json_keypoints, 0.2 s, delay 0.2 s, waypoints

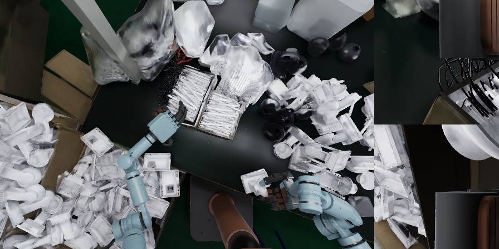R 271 -77 145, -1 97 -23, 77 15 62, 77, tips -71 -62 115, -97 -158 118, -68 -159 116, -14 -81 62, 5 -92 53. L 595 363 117, 39 42 -82, 85 -51 14, 128, tips -80 53 119, -110 197 99, -84 207 96, -12 82 61, 8 92 53. Camera 499 264 1082, 7 0 -100, 1 -100 0
{"right": {"points": [272.1, -193.9, 172.2, 233.4, -84.4, 115.0, 308.5, -69.7, 175.1], "thumb": [-70.6, -62.1, 115.1], "index": [-97.5, -158.3, 117.7], "middle": [-67.9, -158.8, 115.9], "ring": [-13.9, -81.1, 61.6], "little": [5.5, -91.9, 52.8]}, "left": {"points": [548.9, 313.0, 215.2, 658.0, 325.0, 126.8, 532.7, 400.9, 106.2], "thumb": [-79.8, 52.9, 119.1], "index": [-110.4, 197.2, 99.1], "middle": [-84.3, 207.0, 96.4], "ring": [-12.0, 82.0, 60.6], "little": [8.3, 91.8, 53.4]}}

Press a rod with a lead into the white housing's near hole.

{"right": {"points": [272.8, -193.9, 172.3, 234.0, -84.5, 115.8, 307.9, -69.6, 174.3], "thumb": [-71.0, -62.4, 115.0], "middle": [-68.3, -159.6, 115.9], "little": [5.5, -91.9, 52.7]}, "left": {"points": [546.1, 314.0, 214.8, 655.3, 325.4, 125.7, 528.4, 402.2, 105.7], "thumb": [-79.6, 53.1, 119.0], "index": [-110.8, 197.9, 98.5], "middle": [-83.7, 206.0, 97.2], "ring": [-12.0, 82.2, 61.0], "little": [8.3, 91.6, 52.9]}}
